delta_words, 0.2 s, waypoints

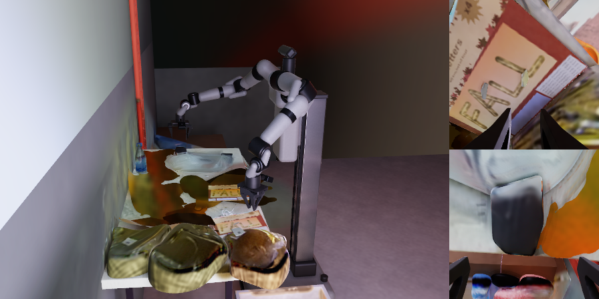R -263 721 2206, -5 100 -1, -98 -5 -21, 89. L 106 728 1354, 0 100 0, 75 0 -66, 23. Camera 840, 0 34 94, 100 0 0

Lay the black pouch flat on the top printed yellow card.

R right 1 down 17 near 1 cw 1 open 1 L right 0 open 1
